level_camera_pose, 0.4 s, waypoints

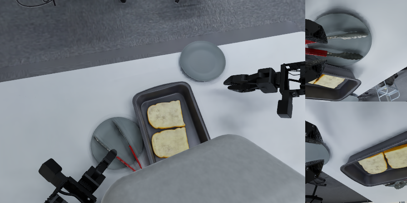R 289 760 324, -71 69 18, -66 -73 17, 33. L -145 781 67, 29 72 63, 57 -66 49, 34. Camera 873, 0 95 32, 100 0 0
R572690331429569518434427517033 L464695267529572563557434549034

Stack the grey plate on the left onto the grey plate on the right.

R584689350426542552465409524034 L452703255536562570530422554034
